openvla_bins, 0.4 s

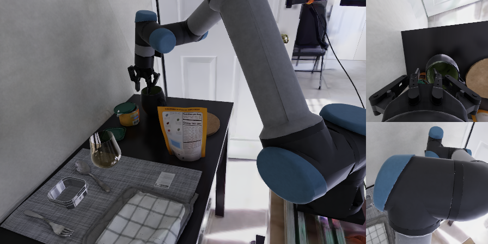R -167 -139 1033, -13 80 59, 94 30 -19, 38. Camera 536, -6 -84 -54

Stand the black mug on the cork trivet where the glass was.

128 130 129 128 127 127 0
